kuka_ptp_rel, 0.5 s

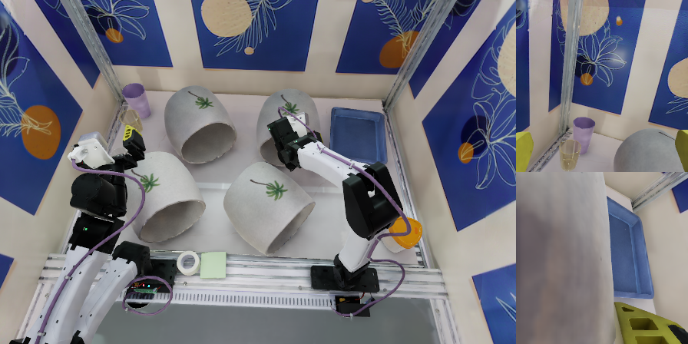R joints 32 100 69 -29 56 7, 407 -217 173, 68 -55 -49, -14 -75 65, 11. L joints -11 24 31 3 -26 -4, 246 330 373, 95 25 16, 23 -96 17, 93. Camera -180 -42 930, 51 1 -86, 3 -100 1

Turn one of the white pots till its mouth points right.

R: PTP_REL {A1 -6.87, A2 -6.43, A3 -10.35, A4 19.47, A5 -11.34, A6 -19.29}
R: GRIP(0.5)
